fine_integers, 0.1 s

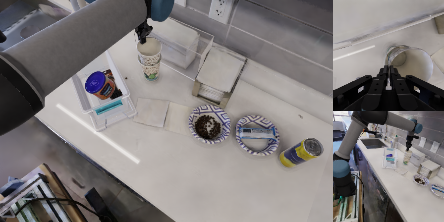R 676 223 178, -1 -9 -100, -21 -97 9, 4. Camera 302 -206 725, 35 29 -89, 65 -76 0
67643,22297,17829,30324,-3164,-47,420

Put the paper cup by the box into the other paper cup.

67672,22698,17256,30096,-3136,-223,0
